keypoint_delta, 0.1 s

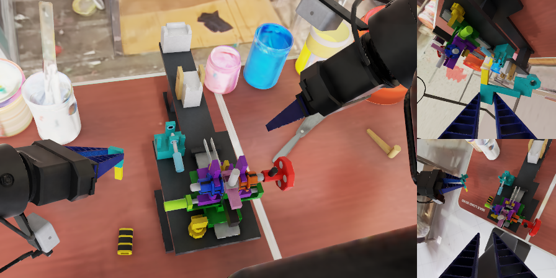R 147 422 306, -56 82 6, 69 43 58, 23. L -70 553 315, 67 53 51, -74 41 53, 23. Camera 856, 11 83 54, 99 -14 0

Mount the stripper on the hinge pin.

R500500500497498497504501502 L534490500537467486500475516
